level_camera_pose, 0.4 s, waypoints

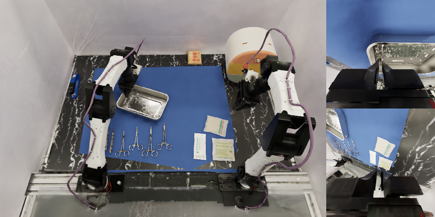R 301 773 458, -42 89 15, 91 42 1, 13. L -201 895 611, -1 100 3, 94 2 -35, 7. Camera 944, -2 86 50, 100 2 0
R575693364458589515591542501013 L450724403499600503594502465007

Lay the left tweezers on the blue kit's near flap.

R575693364458589515591542502012 L461709392500600505596501472000
